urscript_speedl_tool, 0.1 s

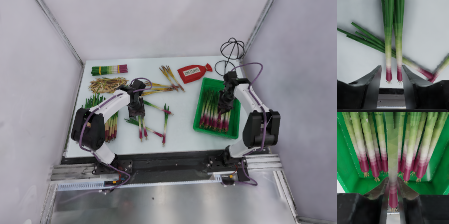R 283 861 444, -3 99 14, 97 7 -24, 13. L -173 885 421, 0 99 15, 99 -2 17, 34. Camera 963, -1 89 45, 100 1 0

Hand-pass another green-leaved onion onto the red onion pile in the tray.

speedl(in_tool([-0.004, 0.005, 0.045, -0.03, -0.02, 0.01]), a=5) # right
rq_move(223) # right
speedl(in_tool([0.004, 0.000, 0.002, 0.00, 0.00, 0.00]), a=5) # left
rq_move(156) # left
